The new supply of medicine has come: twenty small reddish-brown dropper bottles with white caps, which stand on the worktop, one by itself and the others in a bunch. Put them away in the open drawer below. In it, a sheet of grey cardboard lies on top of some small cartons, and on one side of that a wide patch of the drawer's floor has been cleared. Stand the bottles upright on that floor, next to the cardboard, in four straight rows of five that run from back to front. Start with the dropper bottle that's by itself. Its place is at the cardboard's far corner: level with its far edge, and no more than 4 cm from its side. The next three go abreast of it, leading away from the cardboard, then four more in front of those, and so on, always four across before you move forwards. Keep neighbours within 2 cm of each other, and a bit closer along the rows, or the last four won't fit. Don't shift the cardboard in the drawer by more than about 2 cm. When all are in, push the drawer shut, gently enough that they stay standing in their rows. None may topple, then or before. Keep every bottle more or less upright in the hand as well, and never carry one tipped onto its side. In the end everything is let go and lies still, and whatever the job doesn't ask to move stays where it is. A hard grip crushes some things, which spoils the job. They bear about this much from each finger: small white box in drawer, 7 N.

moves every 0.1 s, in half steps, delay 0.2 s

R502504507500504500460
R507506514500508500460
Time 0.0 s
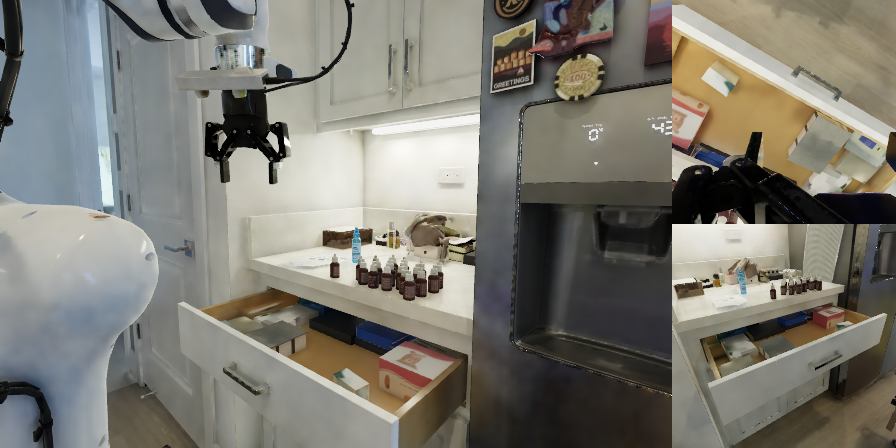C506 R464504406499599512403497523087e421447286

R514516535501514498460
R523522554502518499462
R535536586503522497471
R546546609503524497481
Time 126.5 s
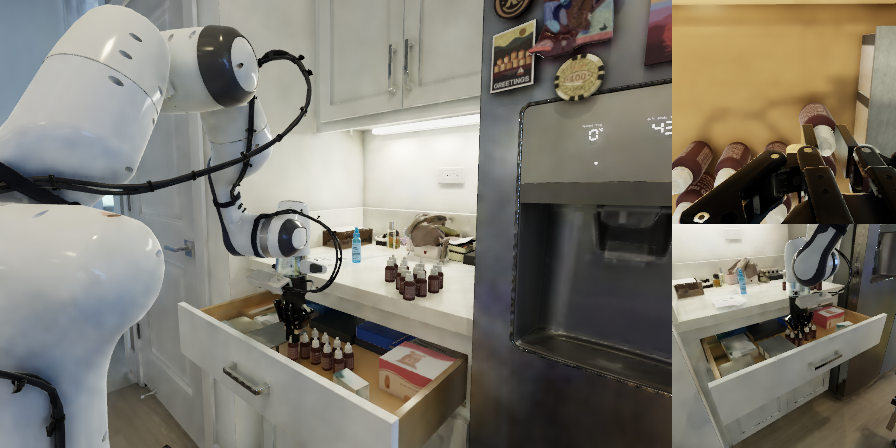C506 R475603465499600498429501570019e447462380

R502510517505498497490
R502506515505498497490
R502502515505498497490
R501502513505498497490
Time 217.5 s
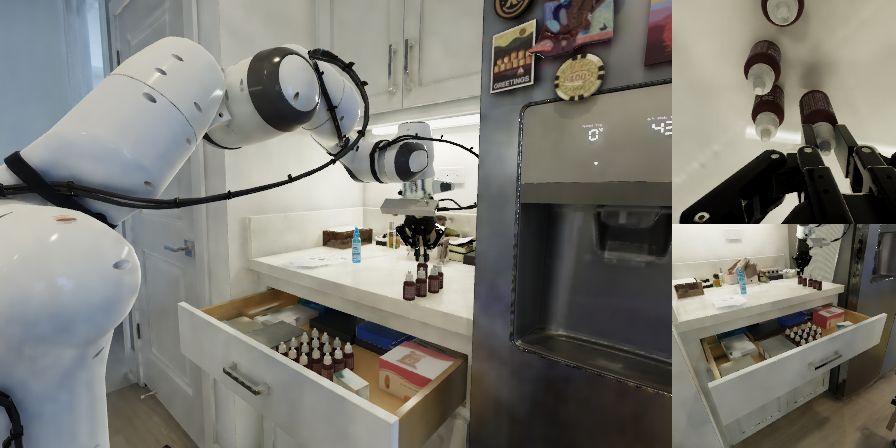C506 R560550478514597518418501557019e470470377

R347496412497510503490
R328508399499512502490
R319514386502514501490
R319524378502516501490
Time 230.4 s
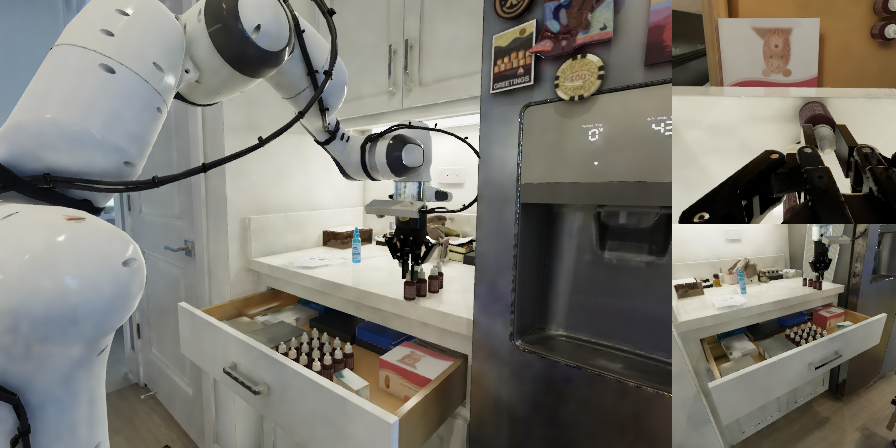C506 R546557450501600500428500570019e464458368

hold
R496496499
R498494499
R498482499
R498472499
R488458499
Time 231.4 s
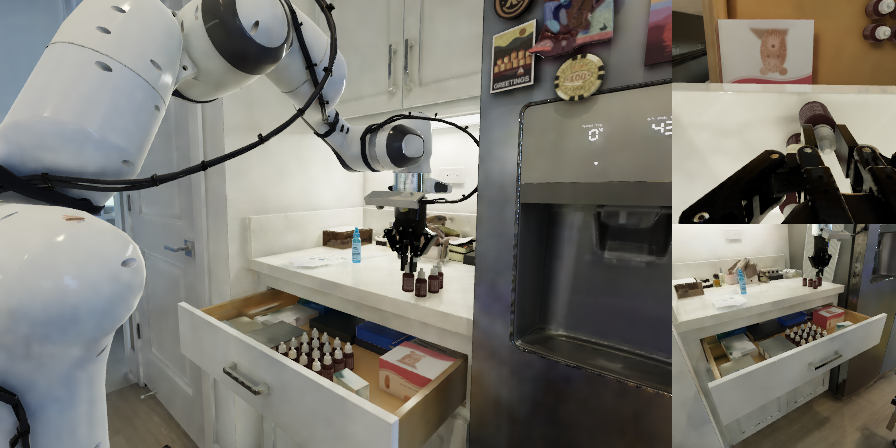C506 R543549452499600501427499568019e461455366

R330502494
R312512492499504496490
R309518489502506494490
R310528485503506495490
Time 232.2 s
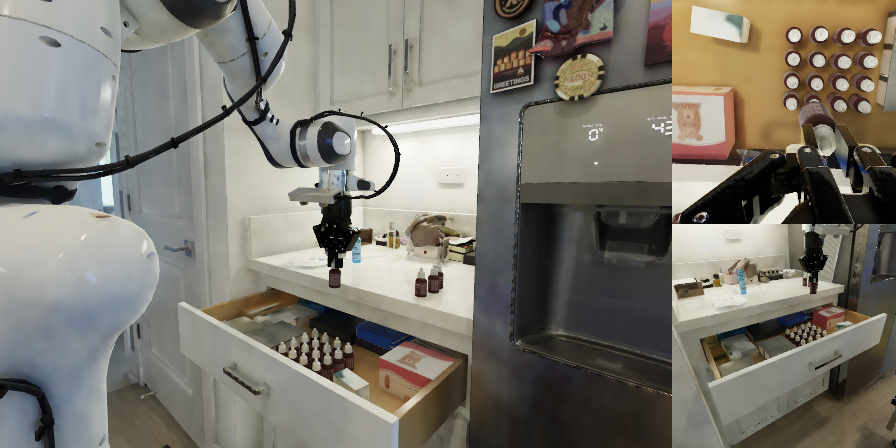C506 R495552454498600498426500567019e446445356

R350600489505508495490
R376622490505506495490
R401640490505506495490
R438646494503508495490
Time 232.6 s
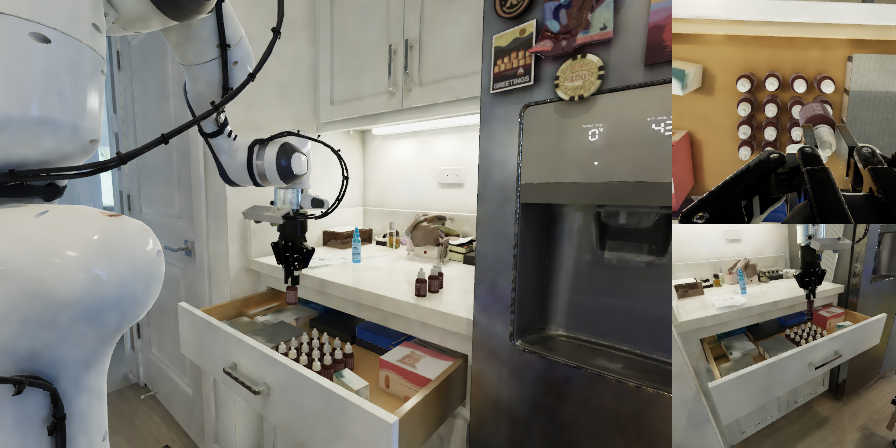C506 R470565454498600498426500567019e442444355

R467648500503508495490
R489632503503508497490
R500618506503508497490
R502598509503508497490
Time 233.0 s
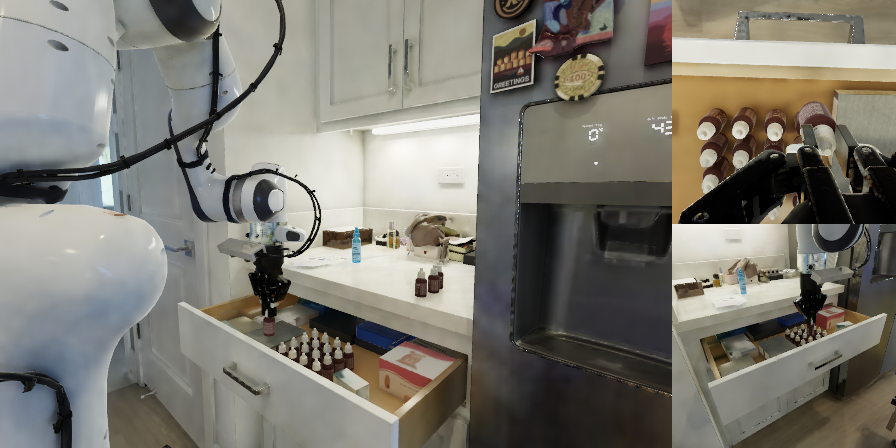C506 R462585452499600499426500567019e441447361

R501582511503508497490
R499568512505508497490
R498558514504508499490
R500548516504508499490
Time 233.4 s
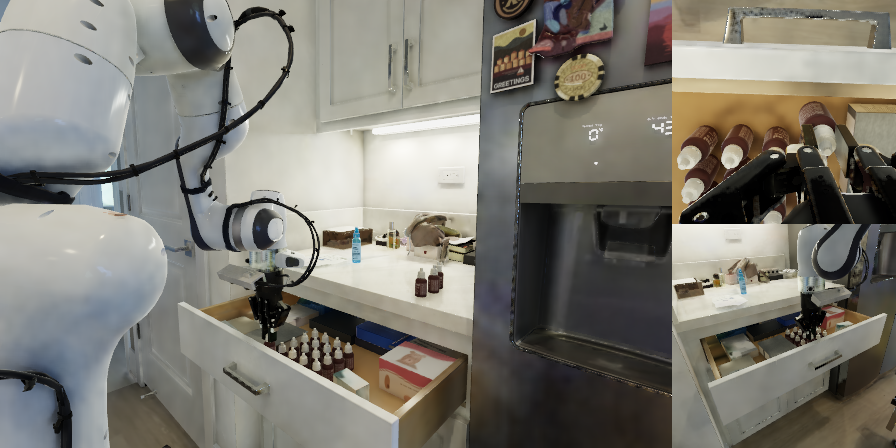C506 R462597452500600498426501567019e442452369

R500542516504508499490
R502536517504508499490
R502534515504508499490
R501526513504508499490
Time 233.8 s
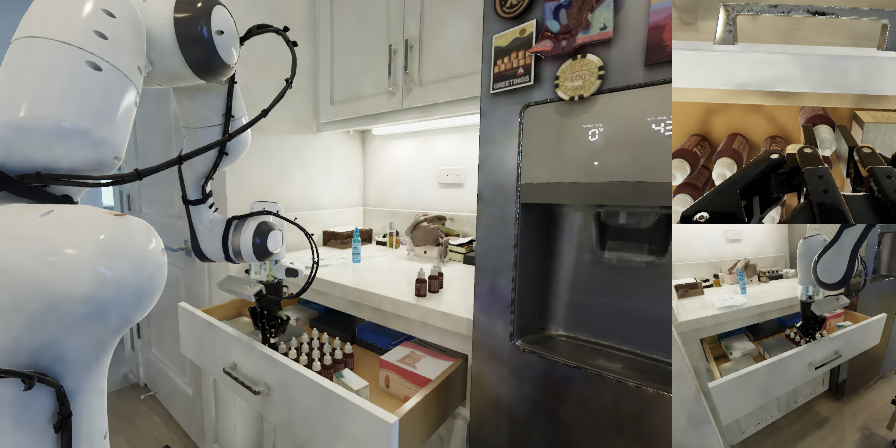C506 R462602452500600498426501567019e442454373

R501520513504508499490
R501516513504508499490
R501512513504508499490
R501512513504508499490
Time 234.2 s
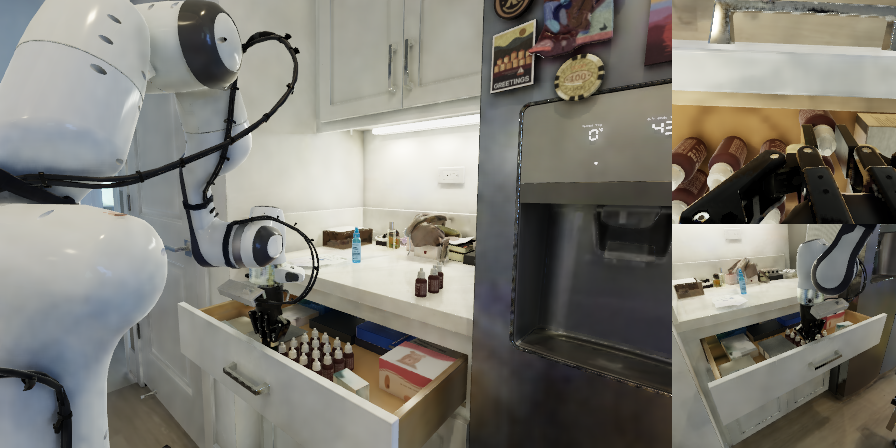C506 R462604452500600498426501567019e443456374

R501512511504508499490
R500512508502508501490
R498510506
R499506504
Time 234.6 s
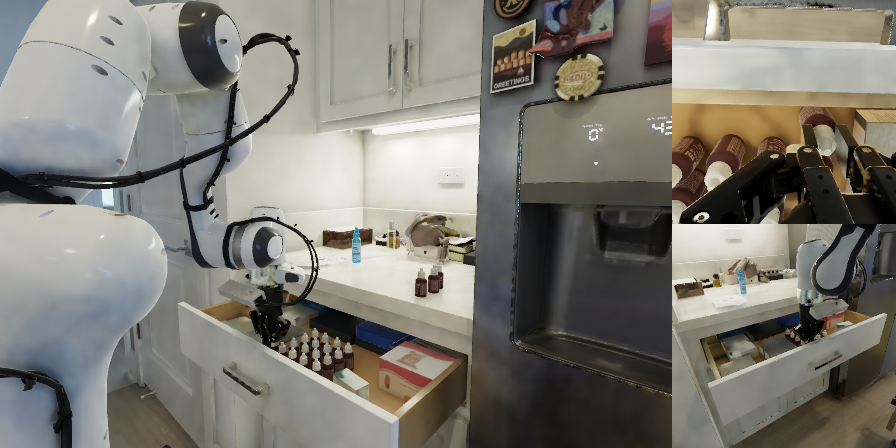C506 R462605453500600499427501569019e443456375

hold
hold
hold
hold
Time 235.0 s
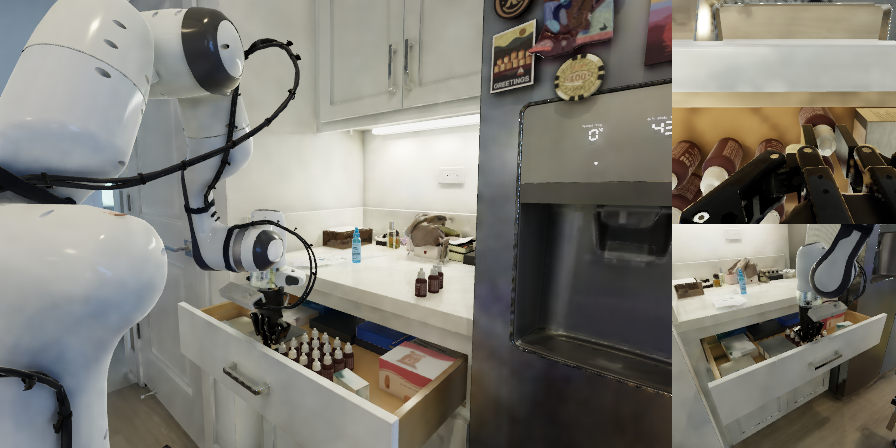C506 R462606454500600500428500570019e443457376

R501496498
R503496497
R503496497
R501498496
R501498498
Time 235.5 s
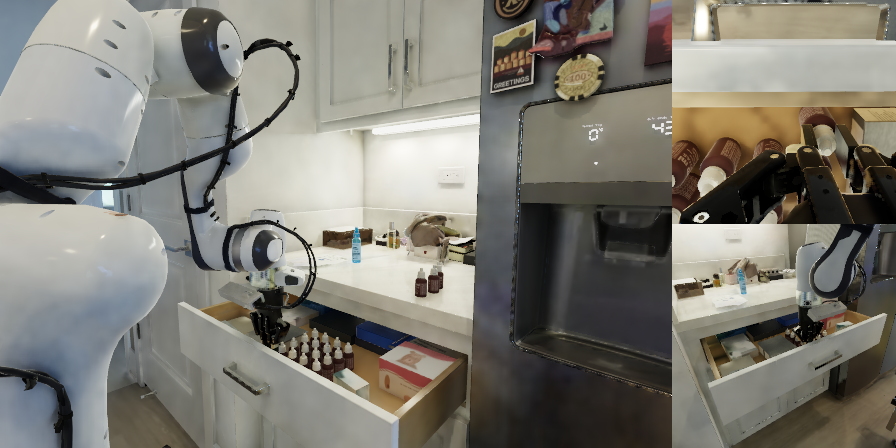C506 R462606454500600500428500570019e443457376

R499498498
R499498498
R499498498500498500514
R501498498500498500509
R501498498500498500509
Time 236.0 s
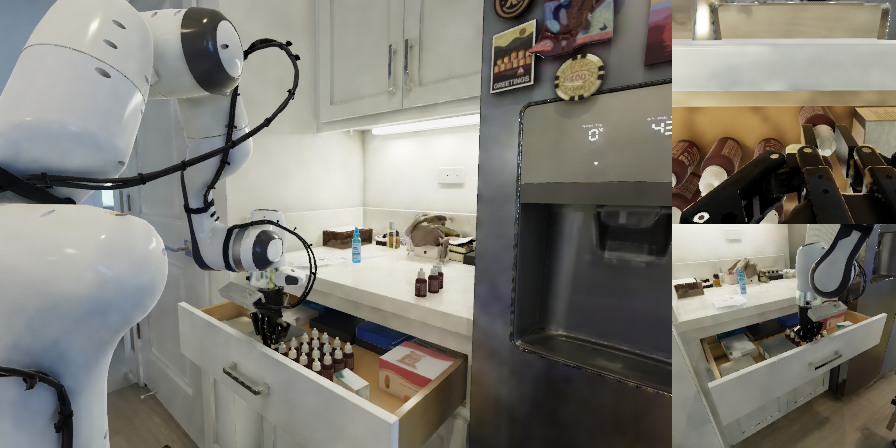C506 R462606454500600500428500570019e443457376

R501498498
R501498498
R501498498
R501498498
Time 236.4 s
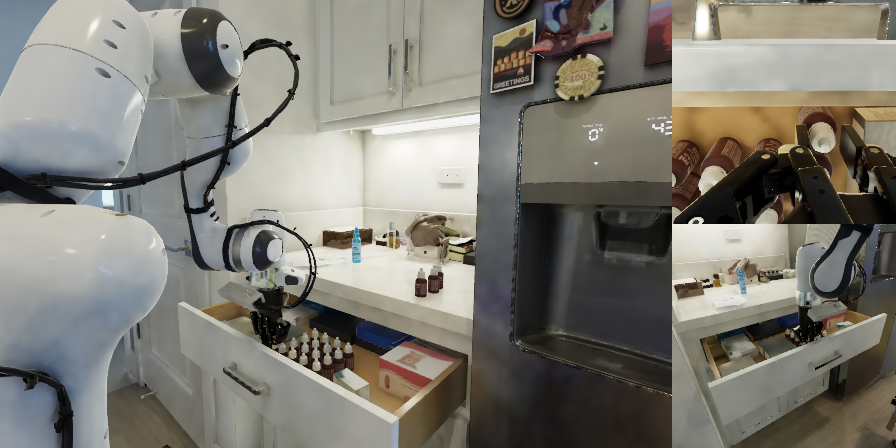C506 R462606454500600500428500570028e443457376

R501498498
R501498498
R501498498
R501498496
R501488496
R501480496
R499456496
R500434494
R501398490
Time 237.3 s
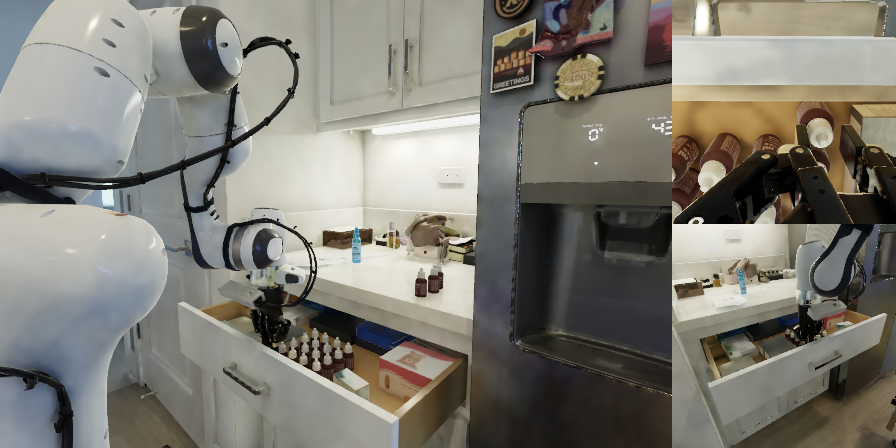C506 R462604455500600501428500569028e442456374

R504368486
R521340485
R538324483
R573328484497500497507
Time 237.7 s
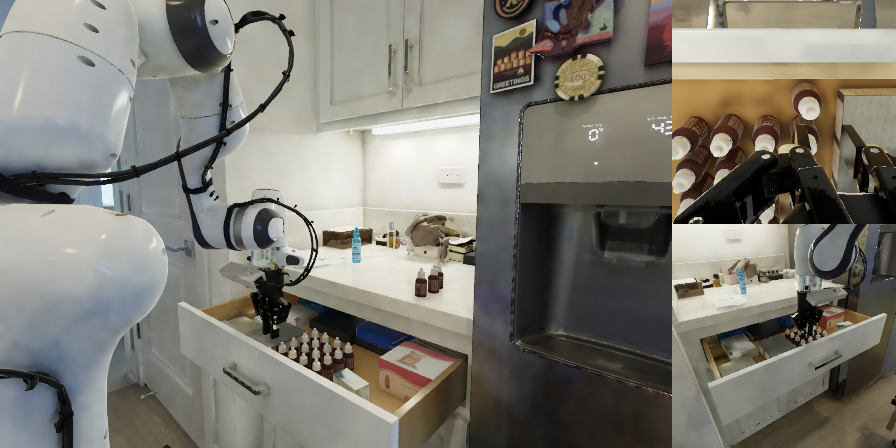C506 R462588456499600501428499570028e441450366

R598340489497500497507
R630366493497500497505
R652388497
R670416499
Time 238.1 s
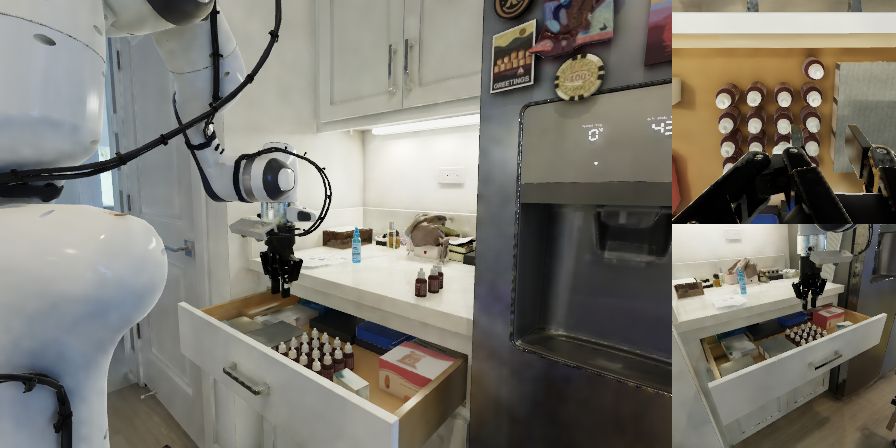C506 R473563454499600502428498570035e441443353

R678434506494498498500
R684454509494498498500
R686468518494500498500
R688486523494500500500
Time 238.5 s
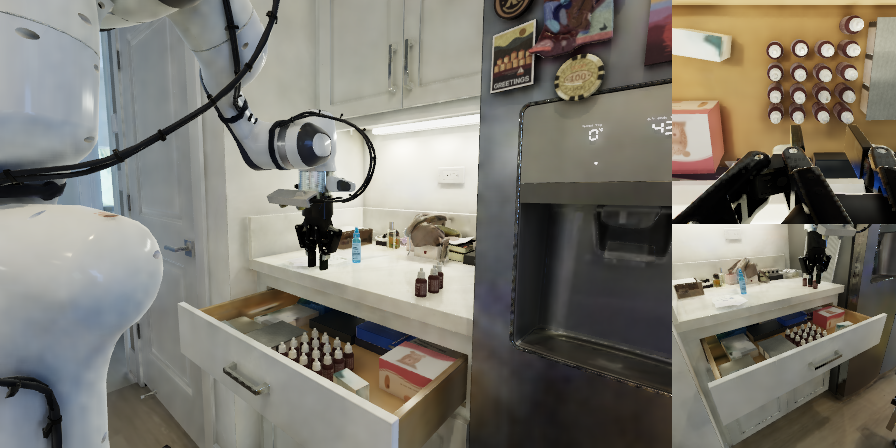C506 R498548452500600503428498569035e446443351

R689496529493500502500
R690506532493500502500
R690512532
R674518531
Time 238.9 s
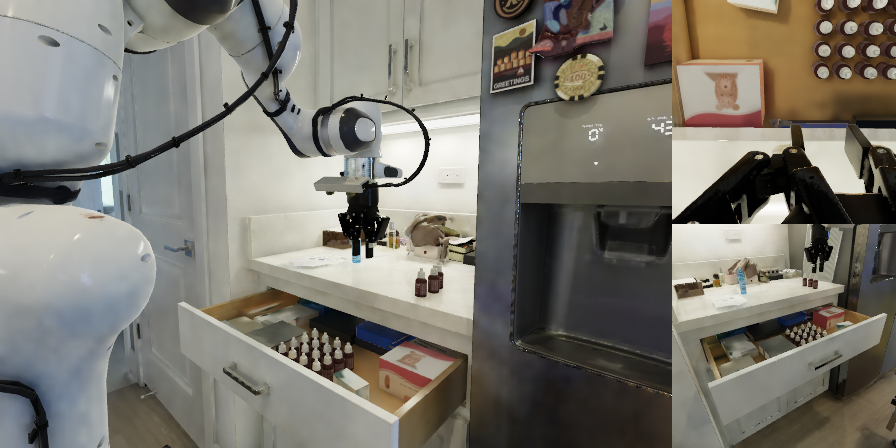C506 R528543452501600502428500570035e455449359

R657524531
R618532529
R588540527
R554536525
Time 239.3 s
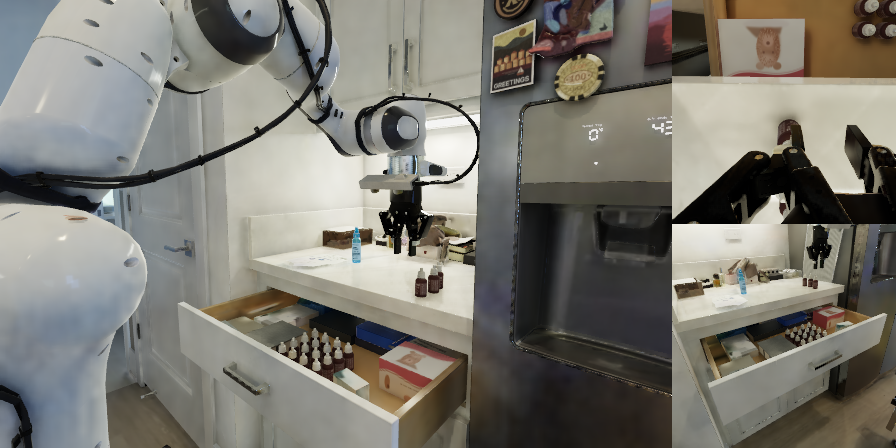C506 R549544453501600501428500570035e464457367

R530528520
R516520517
R511514511
R510514509
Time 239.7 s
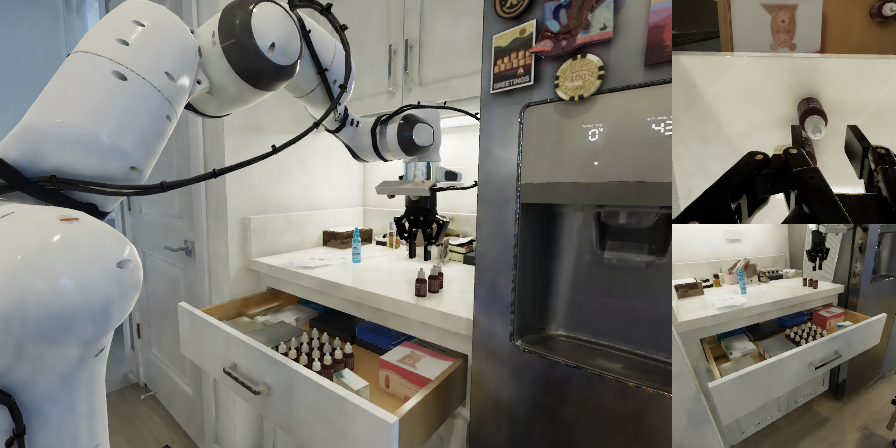C506 R553546455502600500428501569035e468462371

R509516506
R511516505
R509514504
R505508503
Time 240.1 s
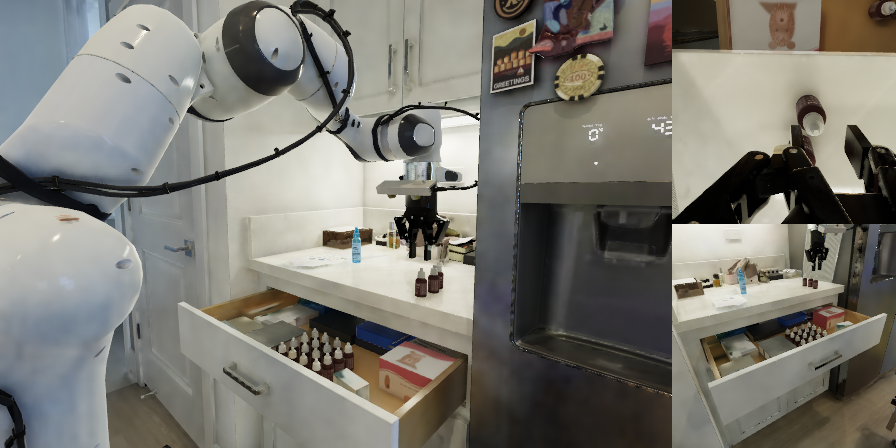C506 R553547456501600500428501569035e468464372

hold
R498496501
R496494499
R496496499
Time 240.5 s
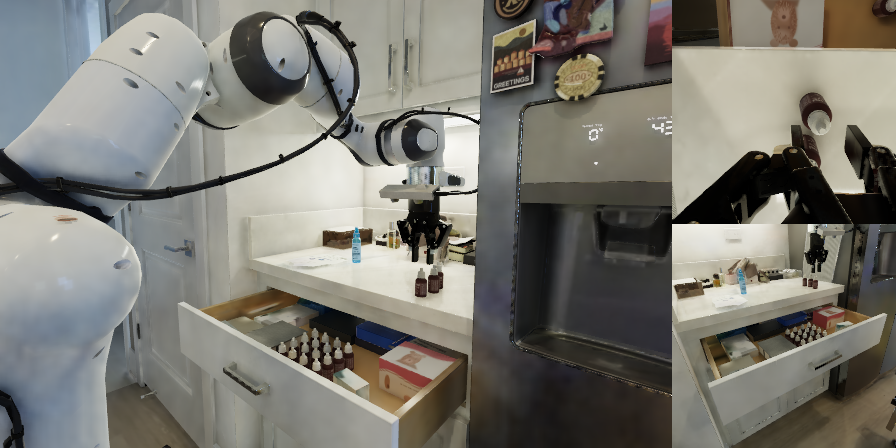C506 R555548456500600499428501570035e470466373

R497498497
R497498497
R497498495
R497498495
R497498497
R497498497
R497498497
R497512497
R497526497
R499536498
R500542500
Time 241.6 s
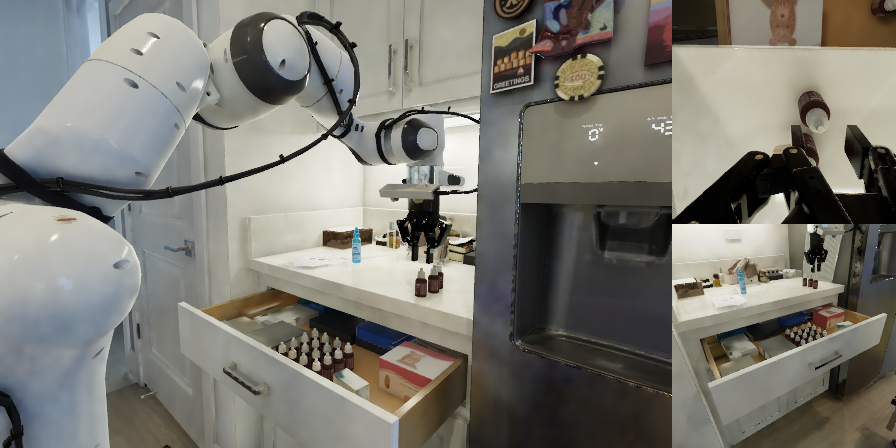C506 R554549456500600499428500569035e470466373

R505540503
R508538508
R512534509505500495500
R511530511505500495500
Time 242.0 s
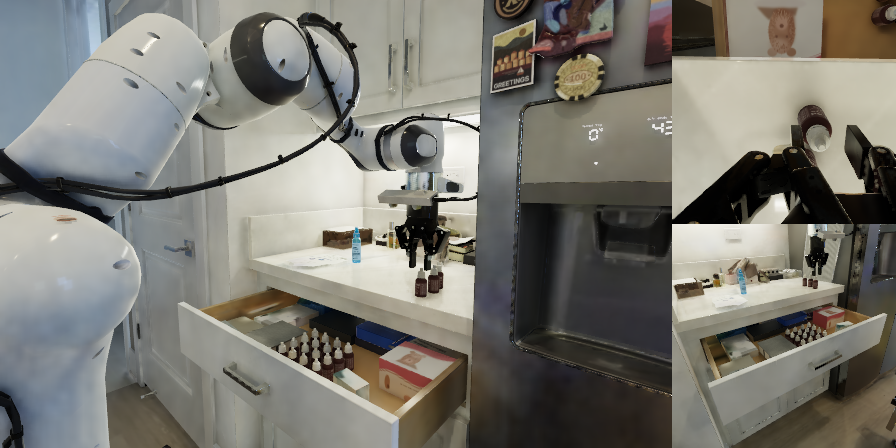C506 R553553455498600498428500570035e470466373

R513524512505500495500
R511518511
R513514512
R513514512
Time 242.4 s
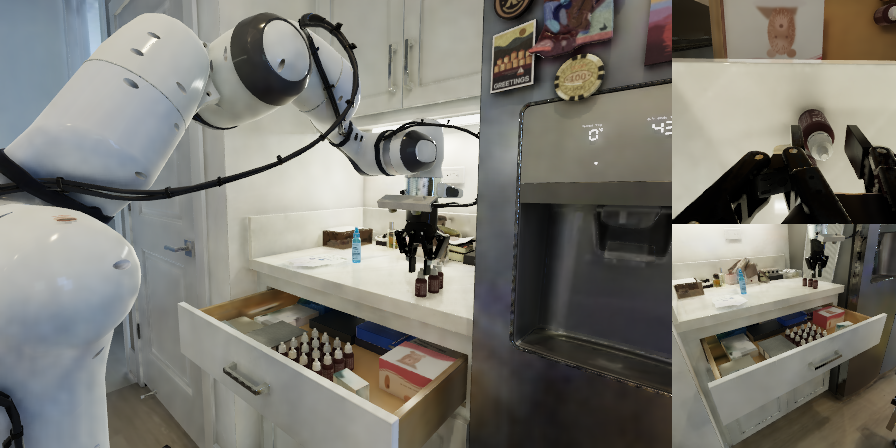C506 R553555455498600498428500570035e470466373

R513514512
R511514511
R510512509
R507510506
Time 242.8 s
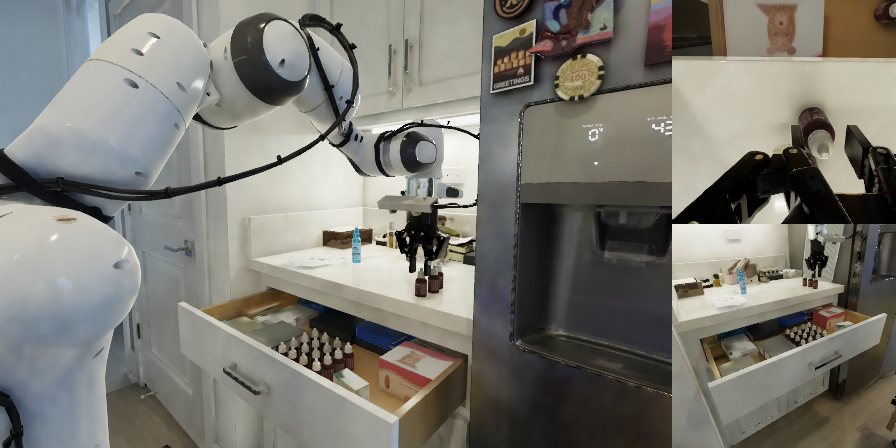C506 R553556455500600500428500570035e470466373

R505506503
hold
hold
hold
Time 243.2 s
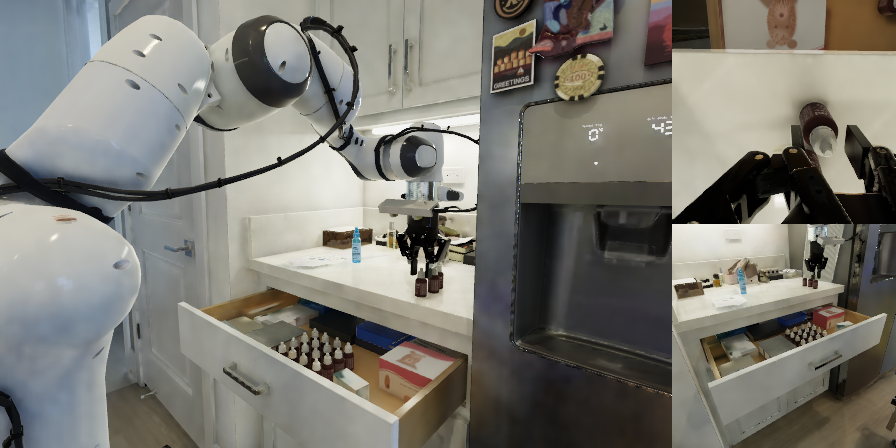C506 R554557456500600500428500570035e470466373

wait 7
R500496500500500500465
R500496500500500500465
R500498500500500500468
R498498499499500502478
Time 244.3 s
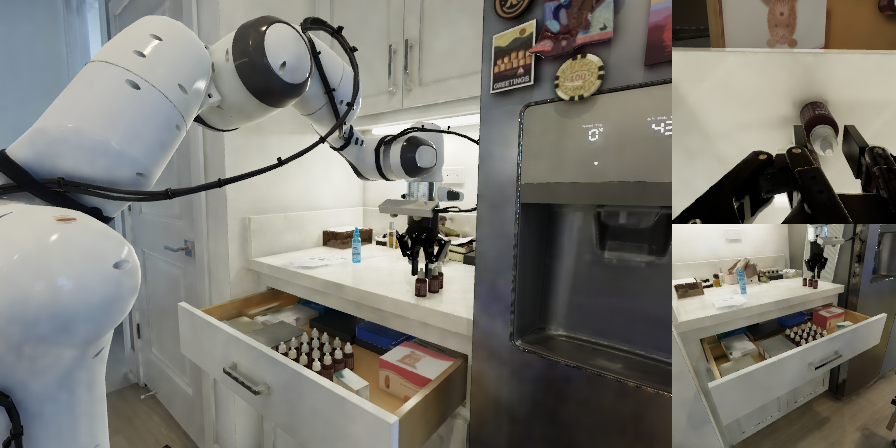C506 R554557456500600500428500570022e470466373

R498500499498500501481
R499500498498500501482
R499500498498500501482
hold
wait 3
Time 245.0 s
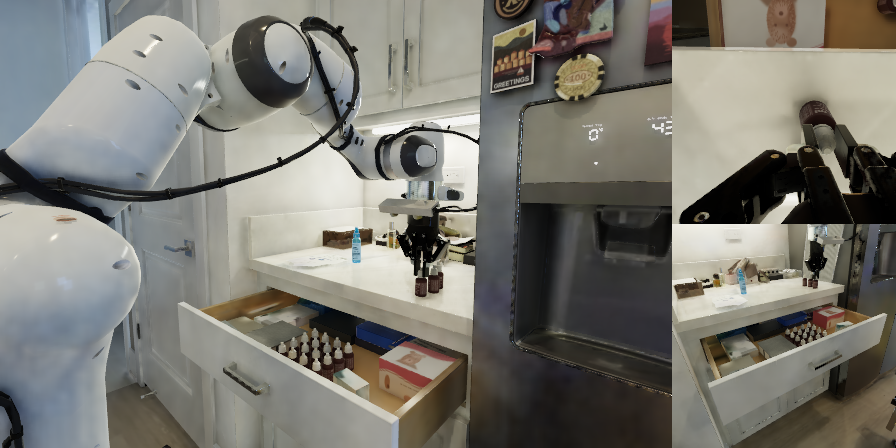C506 R554557456500600500428500570019e470466373

R502498501
R502496501
R502484501
R502472499
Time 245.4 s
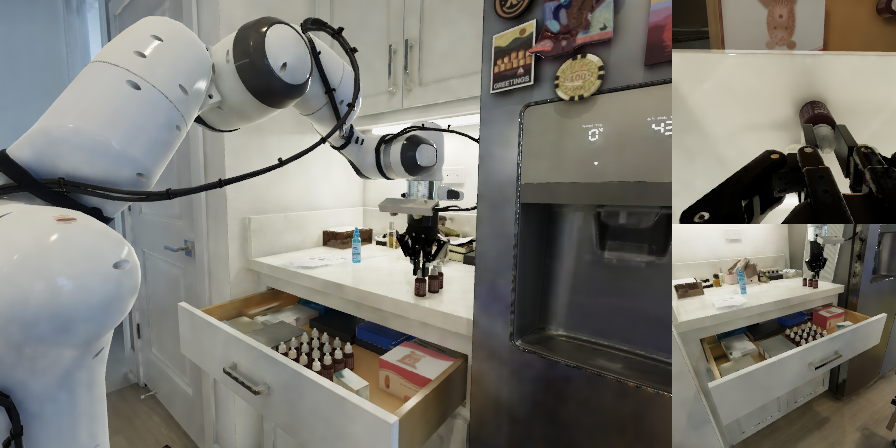C506 R554556456500600500428500569019e470466373

R490458497
R479448494
R440454490
R403462483
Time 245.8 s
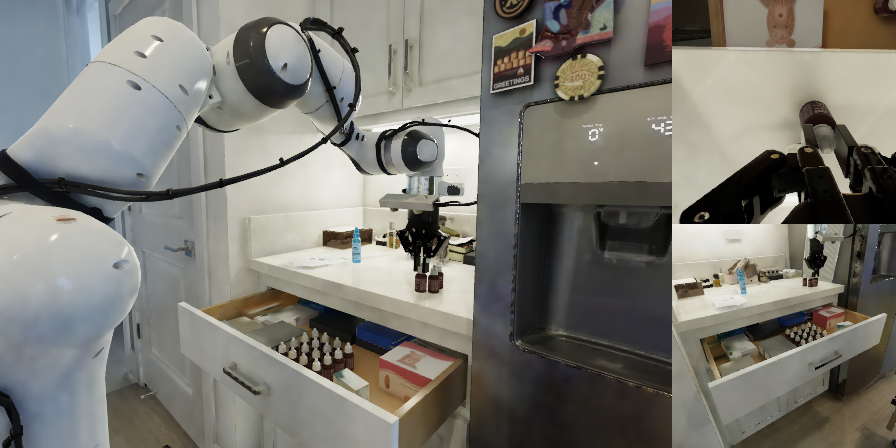C506 R554553457499600500428500569019e469465373

R356478474
R321490463
R305502457500504494490
R296510450502504494490
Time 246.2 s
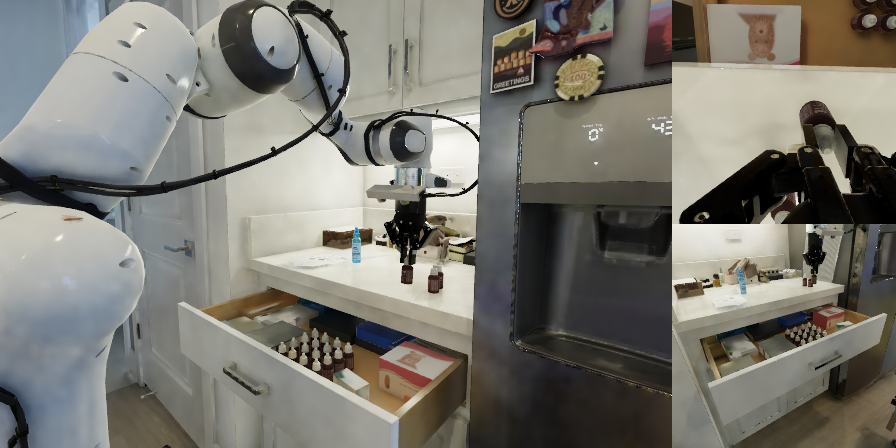C506 R540549458497600499427498568019e463459369

R293520445502504492490
R296528444504504493490
R302540443504502493490
R308552445504502493490
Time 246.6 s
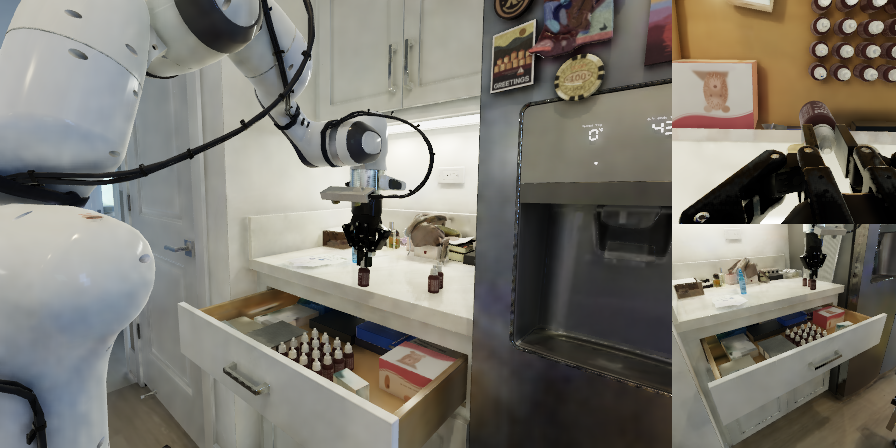C506 R512551455497600498427499569019e452449361

R322572447504502493490
R333588450504504491490
R361612455506504491490
R382630461506502491490
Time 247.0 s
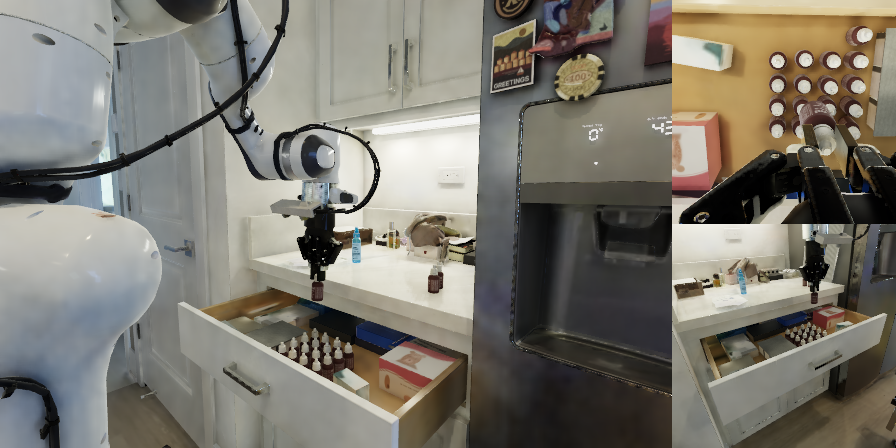C506 R485561451497600498427499569019e445444355

R420634466506502493490
R448636476504502493490
R474622487503504495490
R487610494503504495490
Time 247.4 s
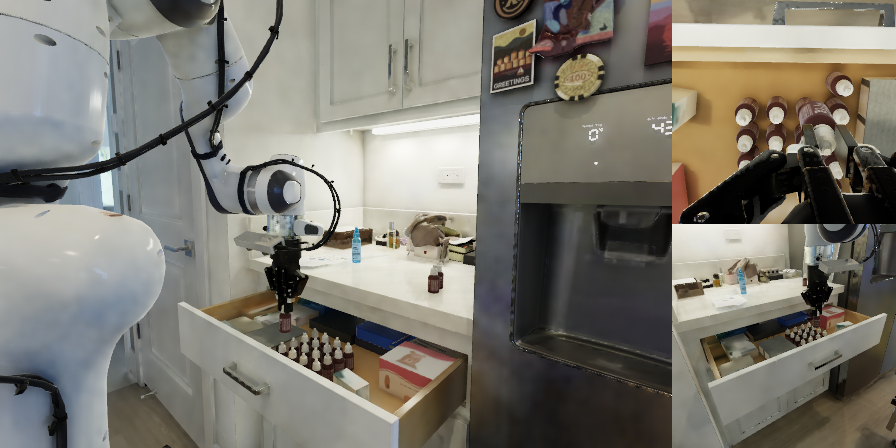C506 R471580447498600498427500568019e443445357

R489590501505504495490
R486576505505502497490
R484560504507502498490
R486550507507504498490
